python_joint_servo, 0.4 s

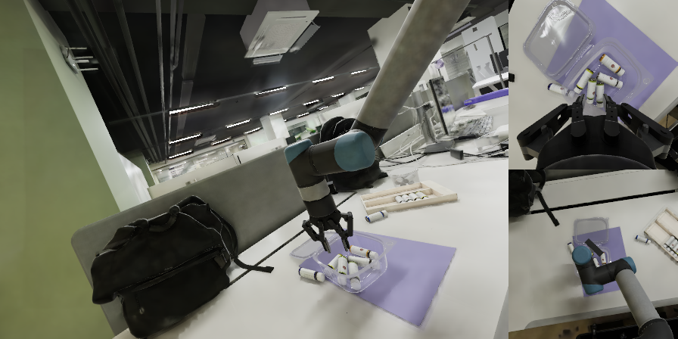R joints -170 -68 114 -137 -93 63, 510 210 97, 3 -5 -100, -81 -59 1, 38. Camera 148 548 404, 89 -46 -6, -45 -81 -37
arm.servo_j([-2.972, -1.187, 1.985, -2.388, -1.625, 1.107])
arm.gripper.move(0.038)

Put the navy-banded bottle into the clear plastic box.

arm.servo_j([-2.971, -1.191, 1.980, -2.385, -1.626, 1.108])
